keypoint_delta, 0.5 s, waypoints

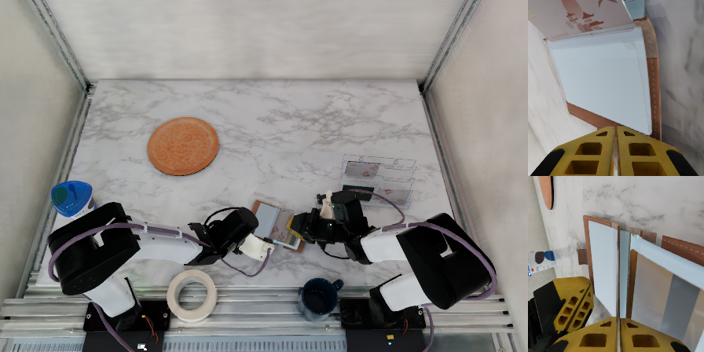R 80 912 381, -80 52 30, 49 85 -18, 0. L -29 927 392, 34 73 58, -42 68 -60, 0. Camera 944, 1 86 51, 100 -1 0

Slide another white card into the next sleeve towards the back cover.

R503489494508505508504497510 L501512498493509489499505496
